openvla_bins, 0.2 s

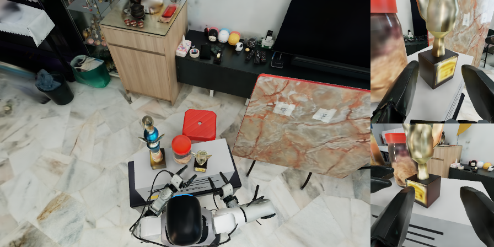R 154 272 1085, -45 -74 50, 89 -39 22, 53. L 24 252 1110, 71 -60 36, 70 61 -37, 56. Camera 1526, -2 -54 -84

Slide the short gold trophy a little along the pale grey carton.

112 123 134 127 132 134 173 102 135 120 129 136 140 188
